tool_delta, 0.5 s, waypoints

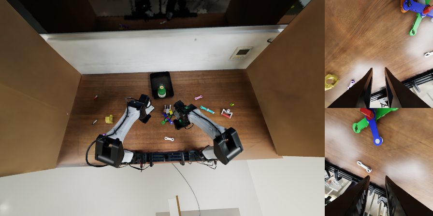R 104 818 172, -16 97 -19, 90 22 37, 33. L -139 793 228, -1 100 3, 82 3 -57, 26. Camera 910, -1 93 37, 100 1 0

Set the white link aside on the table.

R483467514486501450501 L497503505498498498501
